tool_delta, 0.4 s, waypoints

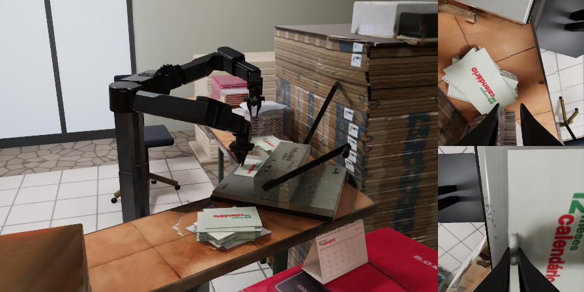R 102 732 1784, 0 100 1, 93 0 -36, 9. L 173 579 2034, 0 100 0, -100 0 9, 24. Camera 807, 0 34 94, 100 0 0

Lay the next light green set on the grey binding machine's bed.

R500501500500500501521 L500500500500500500501
